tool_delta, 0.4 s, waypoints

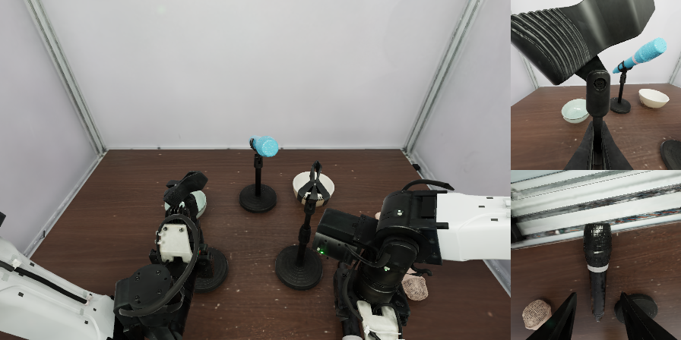R 183 500 202, 0 100 -5, -99 1 14, 59. L -118 415 334, 6 0 100, 100 0 -6, 11. Camera 581, 0 63 77, 100 0 0

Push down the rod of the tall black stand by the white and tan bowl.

R500500500500500500501 L500498499502499503489
